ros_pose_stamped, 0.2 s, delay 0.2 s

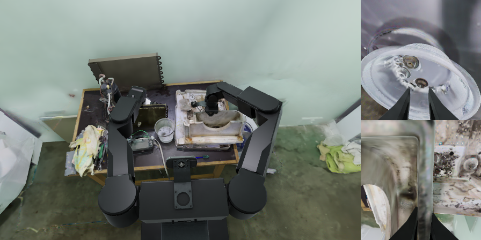R 497 -177 133, -12 -4 -99, 99 -6 -12, 11. L 642 236 35, 27 14 -95, -93 27 -22, 23. Camera -119 -3 1198, 48 0 -88, -4 -100 -2
right_pose: {position: {x: 0.4965, y: -0.1769, z: 0.1332}, orientation: {x: -0.725, y: -0.686, z: 0.057, w: 0.029}}
right_gripper: {position: 0.0107}
left_pose: {position: {x: 0.6422, y: 0.2363, z: 0.0350}, orientation: {x: -0.602, y: 0.784, z: -0.028, w: 0.150}}
left_gripper: {position: 0.0229}

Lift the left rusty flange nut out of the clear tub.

right_pose: {position: {x: 0.4965, y: -0.1772, z: 0.1333}, orientation: {x: -0.725, y: -0.685, z: 0.057, w: 0.030}}
right_gripper: {position: 0.0000}
left_pose: {position: {x: 0.6416, y: 0.2424, z: 0.0171}, orientation: {x: -0.604, y: 0.781, z: -0.021, w: 0.155}}
left_gripper: {position: 0.0240}
